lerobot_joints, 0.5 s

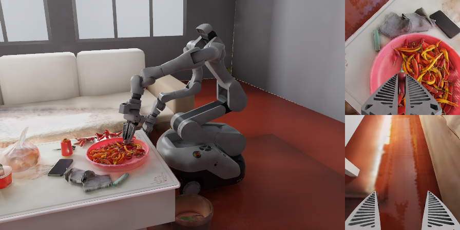R joints -67 0 -1 -102 -1 -54 0, 436 -228 -184, 51 0 -86, 2 -100 2, 119. L joints -51 50 123 -79 -158 18 56, 649 372 121, 31 21 -93, 55 -83 -1, 16. Base. Camera 948 1907 836, -33 -88 -34, -94 35 0
{"right_j1.pos": -67.2, "right_j2.pos": -0.5, "right_j3.pos": -0.9, "right_j4.pos": -101.8, "right_j5.pos": -0.9, "right_j6.pos": -53.7, "right_j7.pos": 0.2, "right_grip.pos": 99, "left_j1.pos": -50.6, "left_j2.pos": 49.6, "left_j3.pos": 122.8, "left_j4.pos": -78.6, "left_j5.pos": -158.3, "left_j6.pos": 18.4, "left_j7.pos": 55.7, "left_grip.pos": 14, "forward.pos": 0.0, "left.pos": 0.0, "turn_left.pos": 0.0}

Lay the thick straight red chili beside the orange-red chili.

{"right_j1.pos": -67.2, "right_j2.pos": -0.5, "right_j3.pos": -0.9, "right_j4.pos": -101.8, "right_j5.pos": -0.9, "right_j6.pos": -53.7, "right_j7.pos": 0.2, "right_grip.pos": 99, "left_j1.pos": -51.9, "left_j2.pos": 49.1, "left_j3.pos": 124.3, "left_j4.pos": -78.7, "left_j5.pos": -159.0, "left_j6.pos": 17.9, "left_j7.pos": 55.2, "left_grip.pos": 11, "forward.pos": 0.0, "left.pos": 0.0, "turn_left.pos": 0.0}
